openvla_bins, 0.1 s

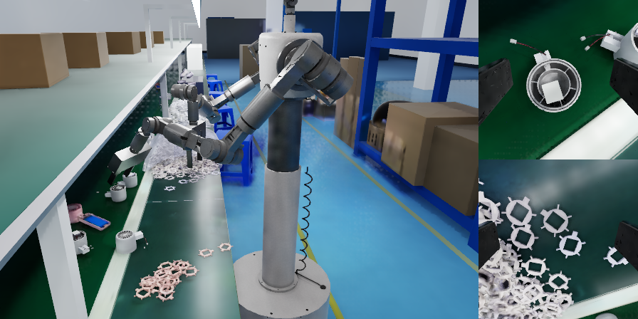R -203 9 1614, -1 94 34, -32 32 -89, 94. L -498 74 1460, -53 63 56, 47 -33 82, 80. Base. Camera 663, 0 -94 -34

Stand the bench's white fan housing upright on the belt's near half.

128 128 128 128 128 128 255 127 127 128 137 132 138 216 128 128 128
